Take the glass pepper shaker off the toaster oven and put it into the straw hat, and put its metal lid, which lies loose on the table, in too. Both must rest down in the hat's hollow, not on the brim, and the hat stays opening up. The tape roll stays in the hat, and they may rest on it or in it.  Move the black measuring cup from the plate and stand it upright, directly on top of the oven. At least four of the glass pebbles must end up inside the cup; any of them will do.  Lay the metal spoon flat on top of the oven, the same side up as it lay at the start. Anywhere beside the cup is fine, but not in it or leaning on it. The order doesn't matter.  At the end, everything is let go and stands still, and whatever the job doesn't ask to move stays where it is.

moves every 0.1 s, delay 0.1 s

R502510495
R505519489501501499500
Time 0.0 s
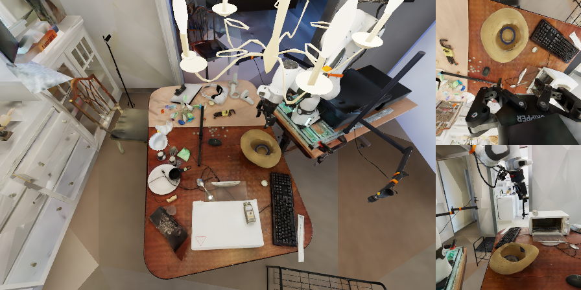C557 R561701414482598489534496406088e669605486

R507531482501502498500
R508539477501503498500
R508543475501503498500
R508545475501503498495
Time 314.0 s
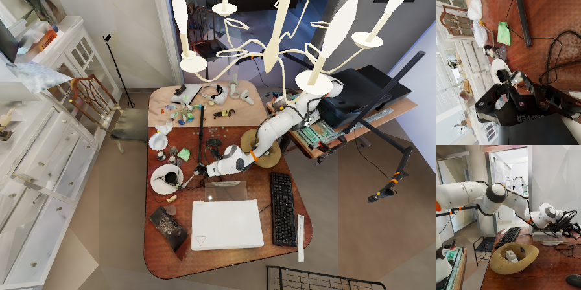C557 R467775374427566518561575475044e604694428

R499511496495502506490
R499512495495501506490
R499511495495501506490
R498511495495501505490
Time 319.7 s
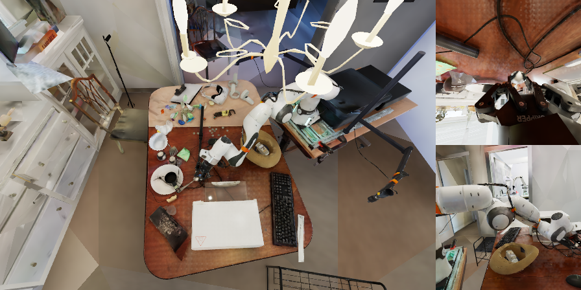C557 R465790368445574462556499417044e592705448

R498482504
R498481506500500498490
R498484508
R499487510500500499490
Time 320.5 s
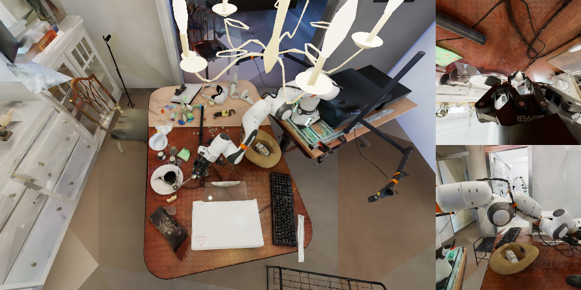C557 R462782370443572461556499417044e590700449

R499487511499499499490
R499486511
R500486511
R500487511500499499490
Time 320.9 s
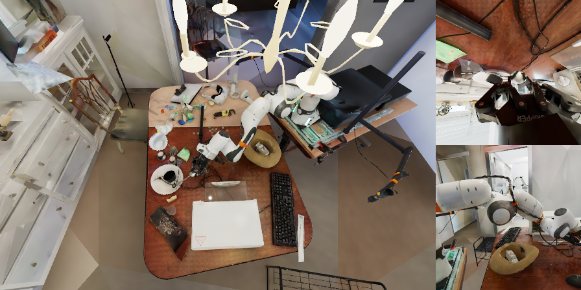C557 R460779372442571460556498417044e589697451

R501487511499499498490
R501487511498499497490
R502487511497498495490
R503487511497498494490
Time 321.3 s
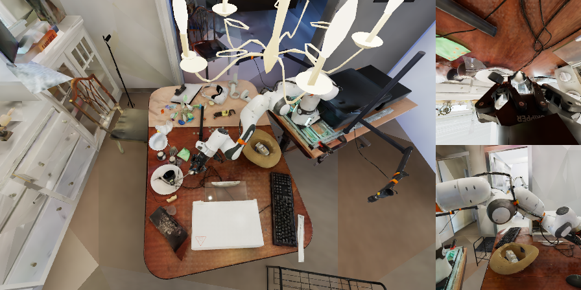C557 R458776374442570458556496417044e587695454

R504488511497498492490
R505489510497498491490
R507491507498498492490
R508494504500498494490
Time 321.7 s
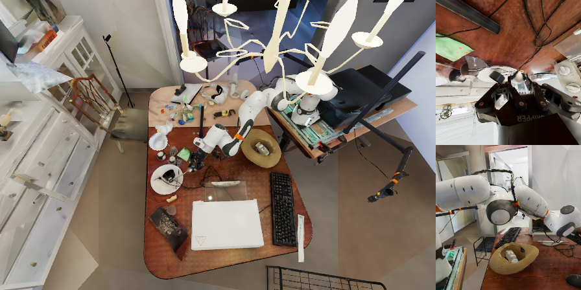C557 R456773377445570454555489417044e585693457

R510497501501497496490
R510499500502497496490
R510500500502498496490
R508499502502498497490
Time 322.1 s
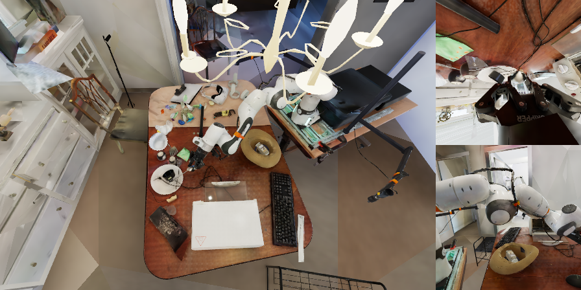C557 R456772377447570453555487418044e585691459

R507499503502499497490
R506500503502499497490
R505502502
R504502501
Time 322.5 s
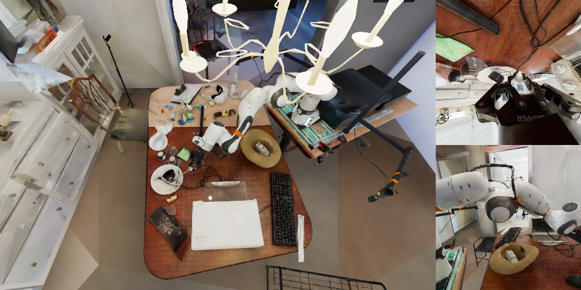C557 R458771378449572453556487419044e584689460

R502503500
R500503499
R499501499
R497500500
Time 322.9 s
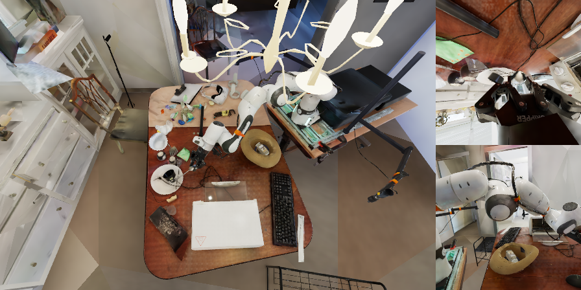C557 R459772378450573453557486419044e584687460

R497500500
R497500500
R497500500
R497499499
R498499499
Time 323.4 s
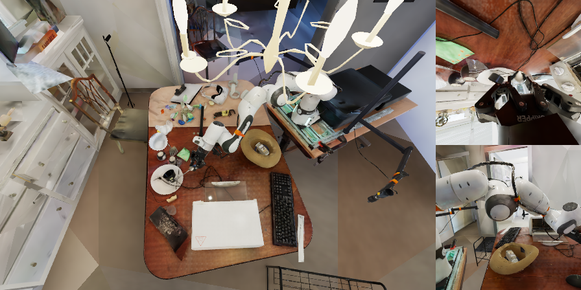C557 R459772378450573453556486418044e584687460

R498499498
R498499498
R498500499
hold
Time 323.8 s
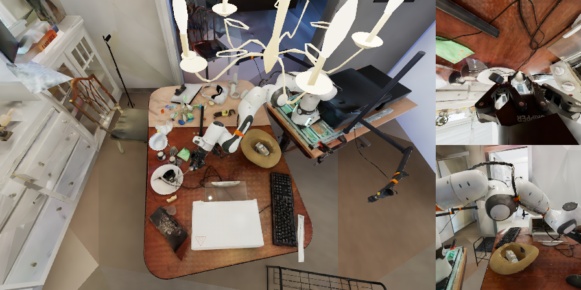C557 R459772378450573454556487418044e584687460

hold
R499502500
R499502500
hold
hold
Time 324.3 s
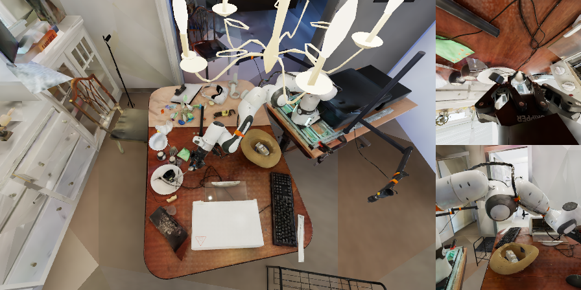C557 R458772378450573454556487418044e584688460

hold
hold
hold
hold
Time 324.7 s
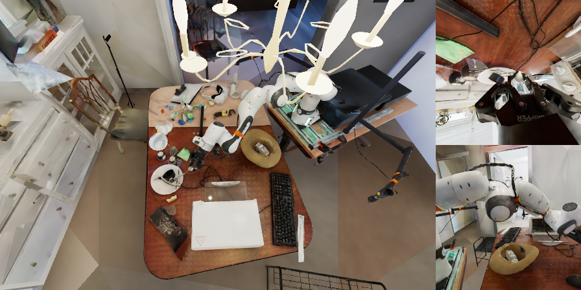C557 R458772378449573454556487418044e584688460

hold
R503496502501500498490
R505492505502500496490
R507488507503500494490
R510484510505500491490
R512483512507500490490
R514484514508500490490
R516486515508500490490
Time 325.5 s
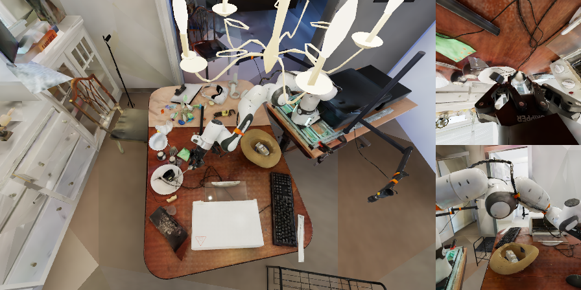C557 R458768379452576456555486418044e584685460

R518489515509500490490
R519492516509500490490
R519493516509500491490
R518493517508500493490
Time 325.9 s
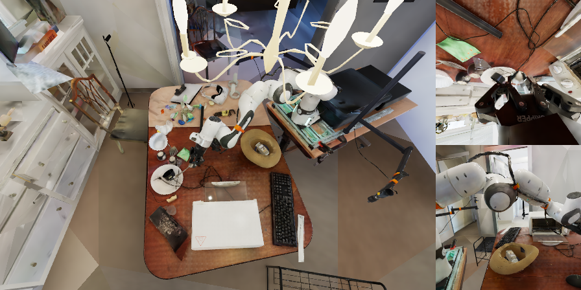C557 R460764382458582461554488417044e585679460

R518494517508500494490
R518496518508500495490
R518497519508500495490
R518497519508499496490
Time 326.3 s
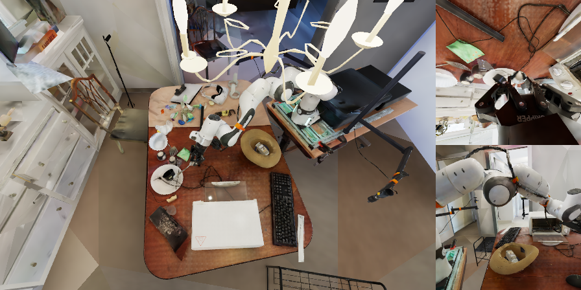C557 R461763384459584464554491416044e585675460

R518498519507499497490
R517498517506500497490
R517498516506500498490
R516498516505500499490
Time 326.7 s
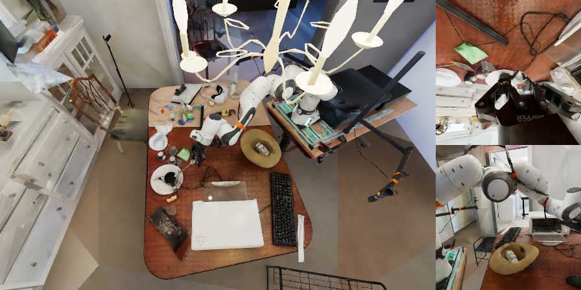C557 R462763387460586468554494416044e585672460

R515498514505500499490
R514498512504500499490
R513498510503500498490
R512497508
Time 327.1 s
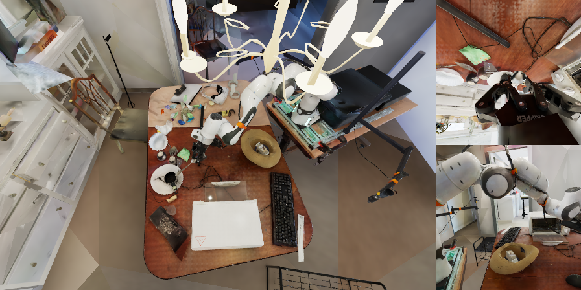C557 R463763389459586470555497416044e586669461

R511497508
R511498508
R511499507
R511503505
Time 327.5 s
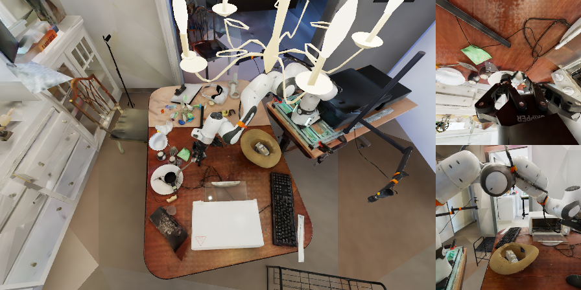C557 R464761390459587471554498416044e586667461

R510506503
R508508501
R504506500
R500503499
